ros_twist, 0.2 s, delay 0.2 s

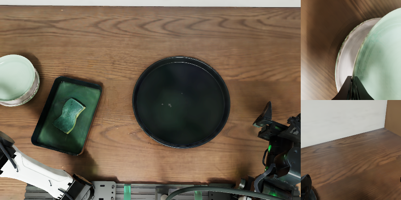R 226 -338 224, 93 -34 -16, -35 -93 -5, 96. L 319 619 76, 54 8 -84, 67 -64 37, 3. Camera 25 31 899, 32 1 -95, 2 -100 -1

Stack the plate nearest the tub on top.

right_twist: {linear: {x: 0.000, y: 0.000, z: 0.000}, angular: {x: 0.00, y: 0.00, z: 0.00}}
right_gripper: {position: 0.096}
left_twist: {linear: {x: -0.002, y: -0.002, z: -0.011}, angular: {x: -0.01, y: 0.03, z: -0.01}}
left_gripper: {position: 0.000}
